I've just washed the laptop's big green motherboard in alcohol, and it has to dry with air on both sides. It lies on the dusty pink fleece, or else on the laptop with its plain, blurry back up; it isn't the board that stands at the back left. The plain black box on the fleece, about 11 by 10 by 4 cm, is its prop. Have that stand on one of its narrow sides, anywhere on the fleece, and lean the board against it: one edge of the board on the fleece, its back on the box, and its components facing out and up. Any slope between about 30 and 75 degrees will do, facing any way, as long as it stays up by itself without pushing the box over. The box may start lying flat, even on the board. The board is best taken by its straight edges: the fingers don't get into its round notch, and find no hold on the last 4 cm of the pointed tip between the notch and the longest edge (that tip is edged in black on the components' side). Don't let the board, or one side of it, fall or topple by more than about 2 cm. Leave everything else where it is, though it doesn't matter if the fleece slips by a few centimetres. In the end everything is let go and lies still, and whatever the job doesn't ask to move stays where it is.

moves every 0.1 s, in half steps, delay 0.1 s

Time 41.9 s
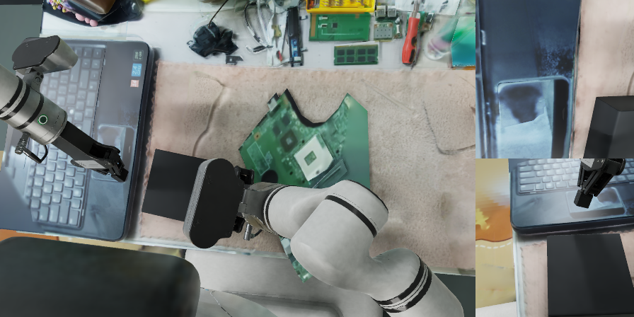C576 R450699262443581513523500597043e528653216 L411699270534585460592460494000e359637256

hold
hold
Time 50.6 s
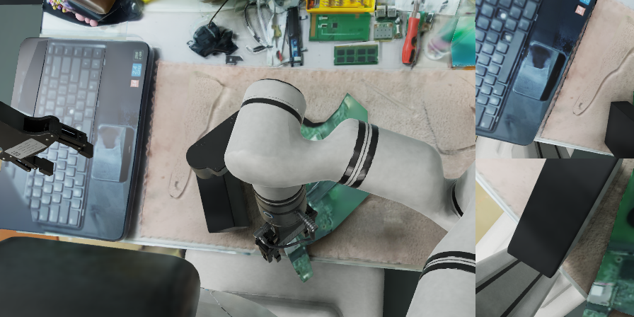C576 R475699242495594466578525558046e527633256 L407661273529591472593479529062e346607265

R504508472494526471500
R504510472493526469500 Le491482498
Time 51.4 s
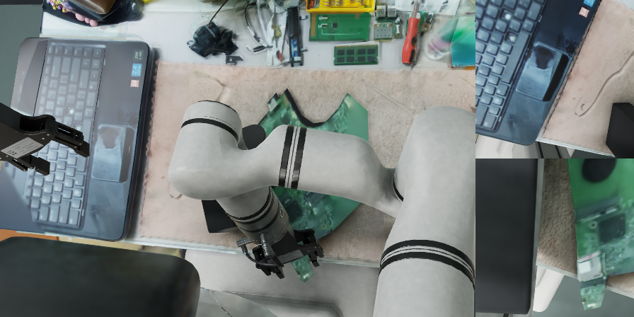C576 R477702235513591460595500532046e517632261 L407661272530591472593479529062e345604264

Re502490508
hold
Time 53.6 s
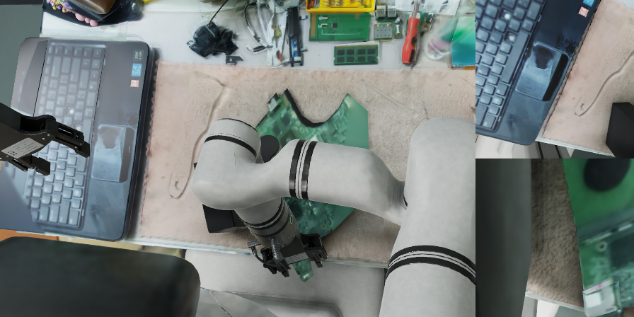C576 R477715234511592462596500527046e519634258 L407661272530591472593479529062e345604264

R498506502e503494505
R498508502
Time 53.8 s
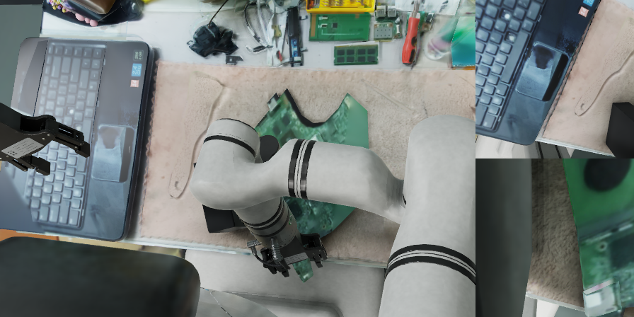C576 R477715234511592462596500527047e519634258 L407661272530591472593479529062e345604264

R498508502
R498506502
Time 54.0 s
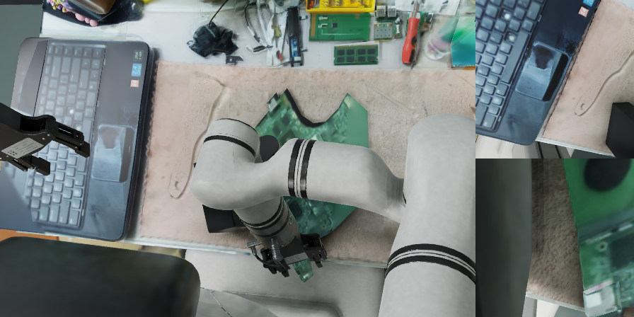C576 R477715234511592462596500527047e519634259 L407661272530591472593479529062e345604264

R498506502
R498508502
R498508502
R498506502
R498506502
R498508502
R498508502
R498506502502502502460
R498506502502502502460
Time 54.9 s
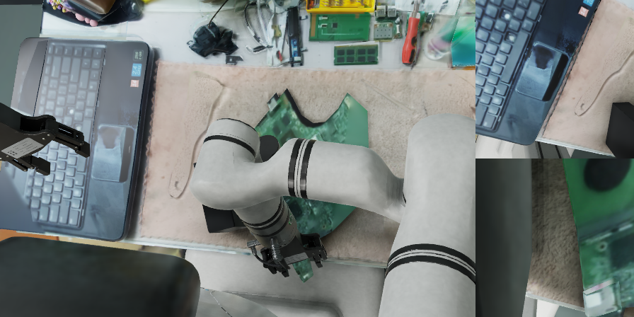C576 R478715235512592462596499527040e519633259 L407661272530591472593479529062e345604264

R492506502501502504467
R490506500501502504471
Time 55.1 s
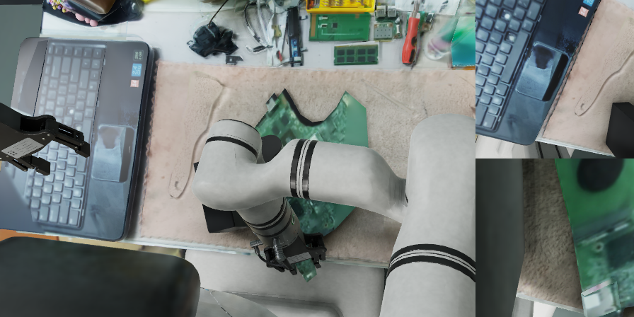C576 R478716235512592462596499527031e519633259 L407661272530591472593479529062e345604264

R490506500500502502471
R490506502500502502471
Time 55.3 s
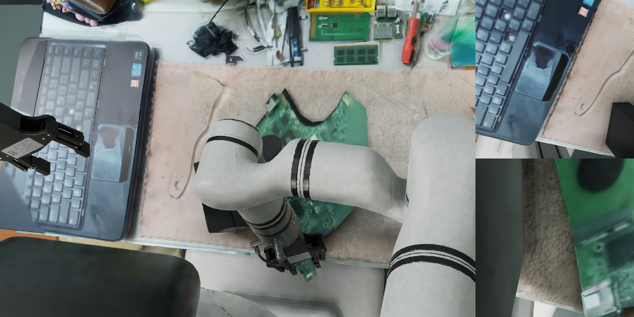C576 R478716235512592462596499527031e519633259 L407661272530591472593479529062e345604264

R490506500
R490506500
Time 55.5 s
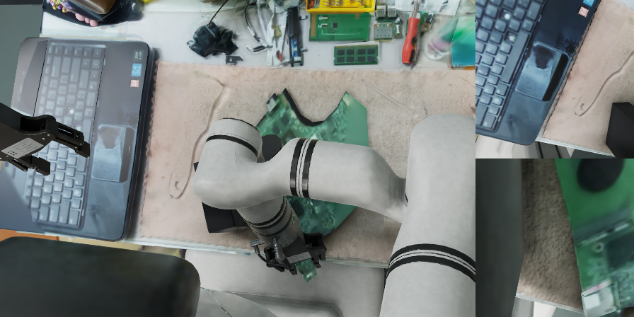C576 R478716235512592462596499527031e519633259 L407661272530591472593479529062e345604264

R490506500
R490506500
R490506500
R490506500
R490506500
R490506500
R490506500
R490506500
R490506500
R490506500
R490506500
R490476502498500502490
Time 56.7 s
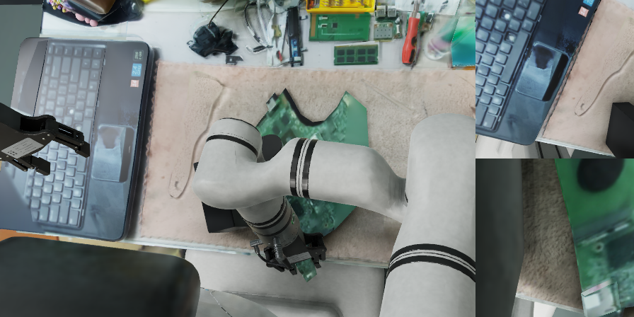C576 R478716235512592462596499527031e519633259 L407661272530591472593479529062e345604264

R491448504496500501490
R495438507494500499490
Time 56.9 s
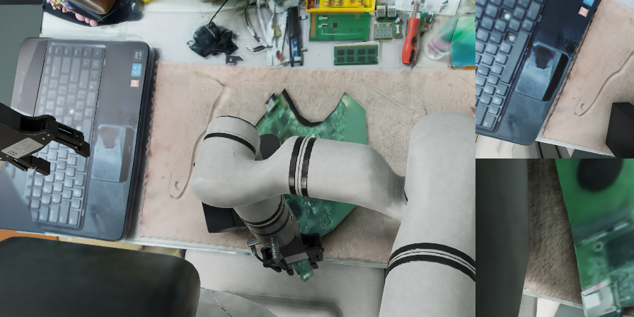C576 R477712235511591461597500526031e519632260 L407661272530591472593479529062e345604264

R502444508493500497490
R502446510493500497490
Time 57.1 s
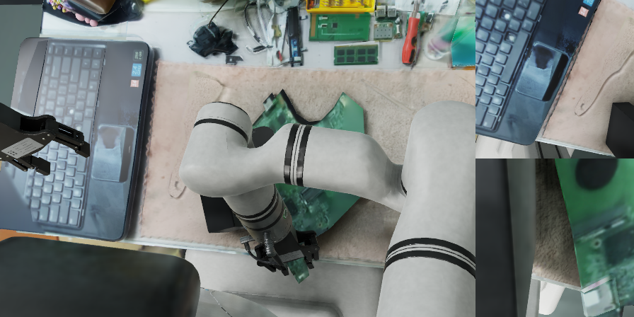C576 R476706235511590458597500526031e518630262 L407661272530591472593479529062e345604264

R503444514493498497490
R504434520491498498490
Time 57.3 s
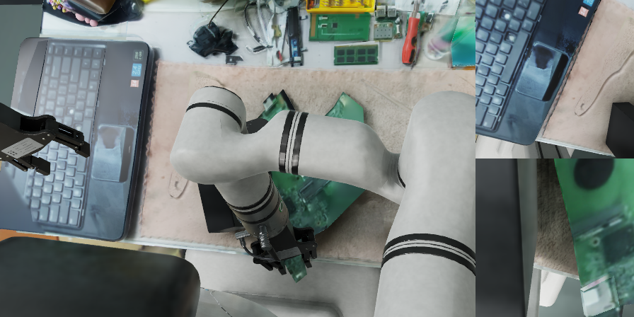C576 R476699237512589455597500526031e517626264 L407661272530591472593479529062e345604264

R507424523491500496490
R513414534489500494490
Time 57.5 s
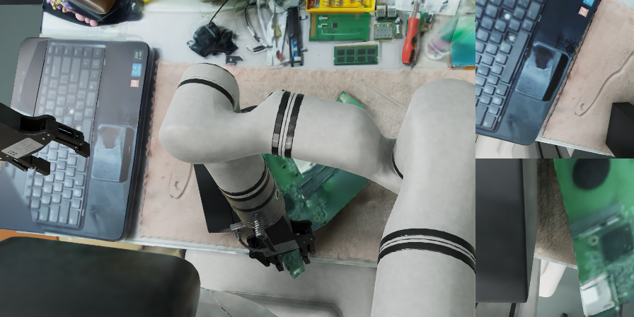C576 R476691239512587452597501526031e516622267 L407661272530591472593479529062e345604264

R519406541489500494490
R520414545486502485490e471414535
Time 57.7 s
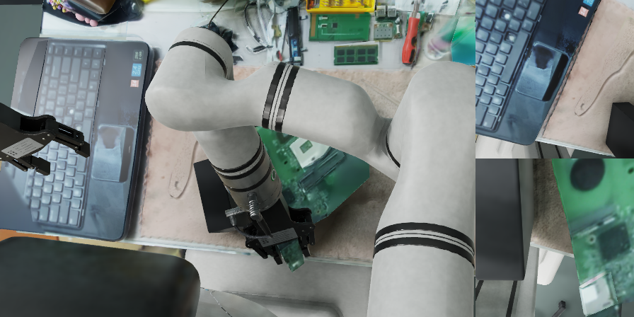C576 R478681243514584448597500526031e514616270 L407661272530591472593479529062e345604264

R518424545485500477490e445412530
R506446536490506472490
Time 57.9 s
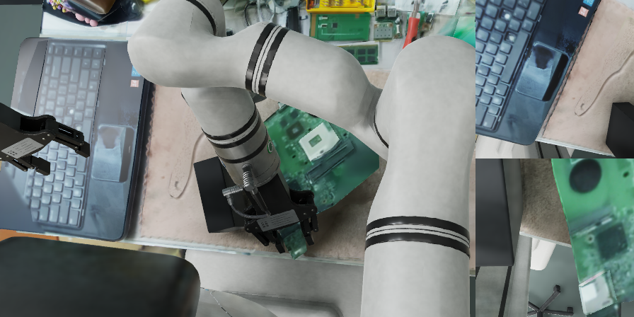C576 R480674247520579442596494526031e509609272 L407661272530591472593479529062e345604264

R497466517491510467490
R497484503494504481490
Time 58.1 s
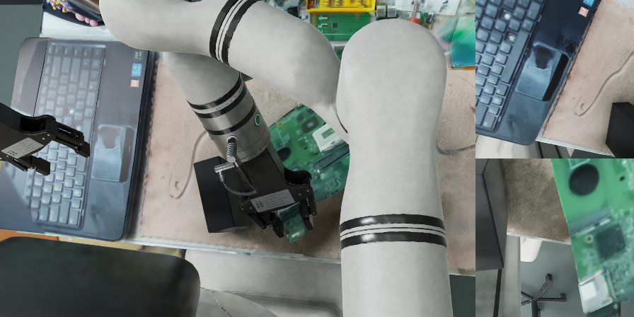C576 R480670250526574439596484521031e502605273 L407661272530591472593479529062e345604264

R500494500e486486501
Re500488502
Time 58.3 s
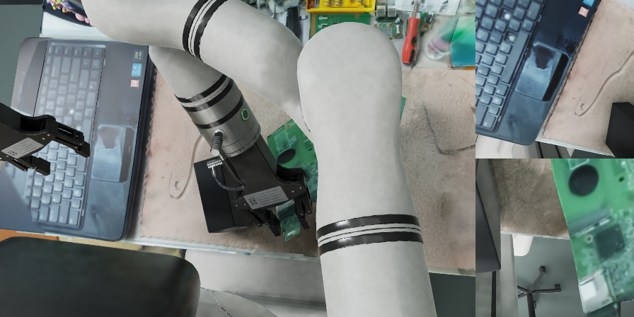C576 R480670249529573438596482523031e499604273 L407661272530591472593479529062e345604264

hold
hold
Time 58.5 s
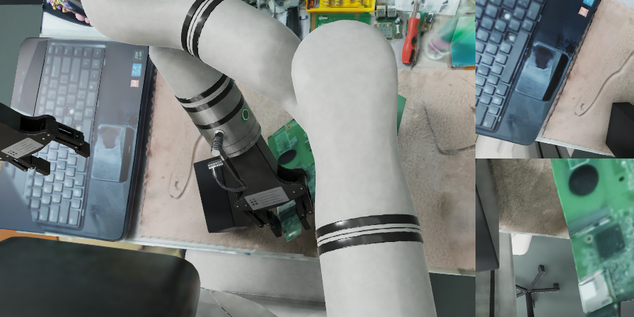C576 R480669249528573438596482522031e499603273 L407661272530591472593479529062e345604264

hold
R495498497502512489490
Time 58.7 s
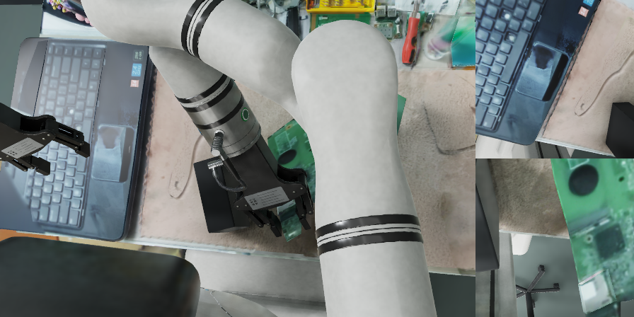C576 R480669249528573438596482522031e499603273 L407661272530591472593479529062e345604264

R489498494504524479490
R488506490504528479490
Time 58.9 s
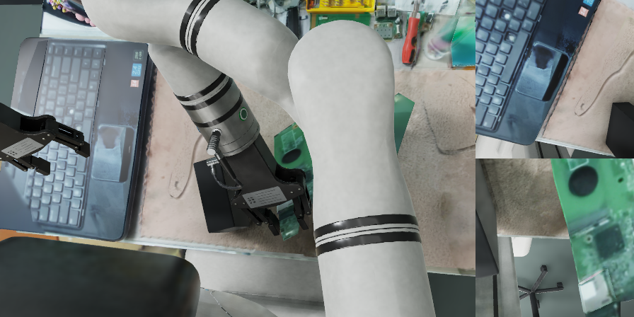C576 R478669249528572437596474512031e497603273 L407661272530591472593479529062e345604264

R489512488504530481490
R490516492505532485490e511492504
